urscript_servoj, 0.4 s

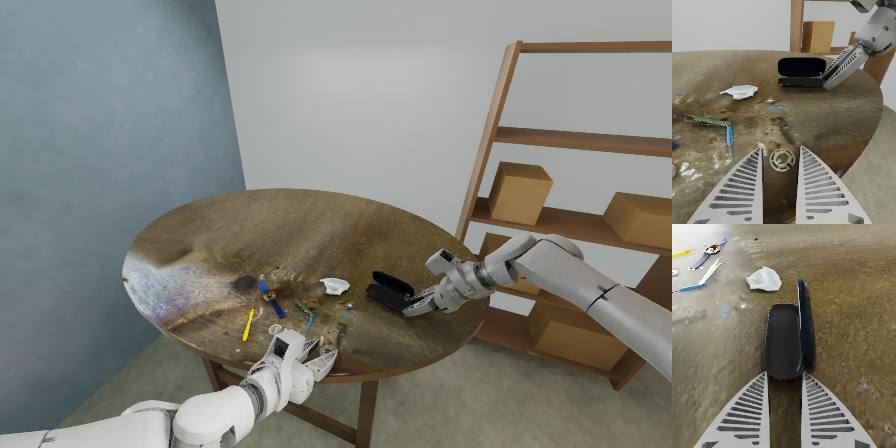R joints -47 -50 -27 -97 16 -48 50, 448 -194 18, 35 49 -80, 81 -58 0, 41. L joints 58 71 70 -132 -51 3 33, 309 50 15, 73 -47 -49, -53 -85 0, 45. Base. Camera -109 25 609, 87 0 -50, 1 -100 1
servoj([-0.8195, -0.8780, -0.4743, -1.7009, 0.2856, -0.8354, 0.8763]) # right
rq_move(168) # right
servoj([1.0047, 1.2374, 1.2140, -2.3040, -0.8952, 0.0459, 0.5722]) # left
rq_move(159) # left
set_base([0.000, 0.000, 0.0000])

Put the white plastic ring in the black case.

rq_move(181) # right
servoj([1.0084, 1.2354, 1.2166, -2.3019, -0.8815, 0.0428, 0.5725]) # left
rq_move(170) # left
set_base([0.000, 0.000, 0.0002])
